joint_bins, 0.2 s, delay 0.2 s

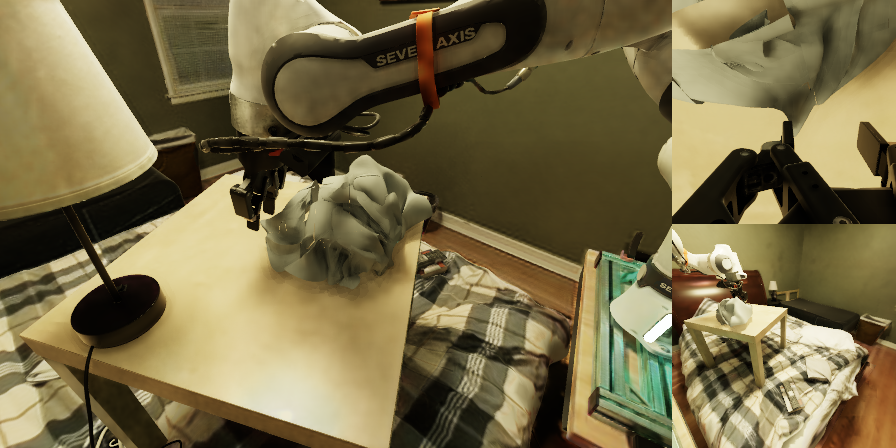R joints 59 44 -39 -70 23 116 7, 663 422 506, 20 5 -98, -25 97 0, 51. Camera 267 732 818, 49 -66 -57, -82 -57 -4

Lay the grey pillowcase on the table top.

131 116 123 123 123 121 126 255
